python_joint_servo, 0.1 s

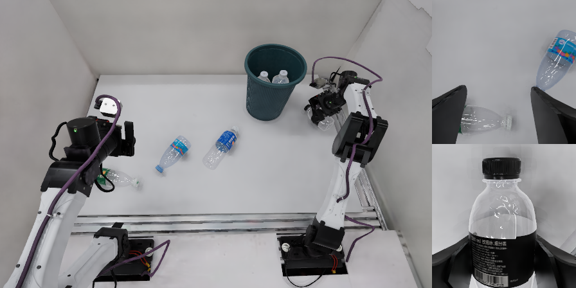R joints -20 144 130 -58 -19 -47, 515 -451 38, 37 21 -90, 51 -86 1, 54. L joints -6 51 54 -33 1 5, 288 283 245, 86 -9 -51, -14 -99 -6, 67. Camera -108 11 854, 52 -2 -86, -2 -100 1
right.servo_j([-0.340, 2.519, 2.263, -1.017, -0.324, -0.812])
right.gripper.move(0.054)
left.servo_j([-0.098, 0.893, 0.940, -0.580, 0.018, 0.094])
left.gripper.move(0.067)

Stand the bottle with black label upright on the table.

right.servo_j([-0.345, 2.456, 2.284, -1.098, -0.326, -0.816])
right.gripper.move(0.013)
left.gripper.move(0.066)
